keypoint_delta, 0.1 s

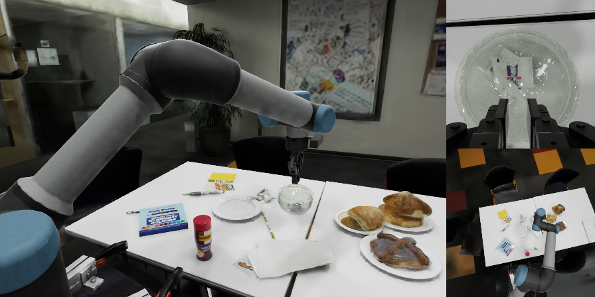R 249 387 917, 2 100 1, -50 1 -87, 14. Camera 517, -1 28 96, 100 3 0

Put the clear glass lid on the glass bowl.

R499511500493500488507499512
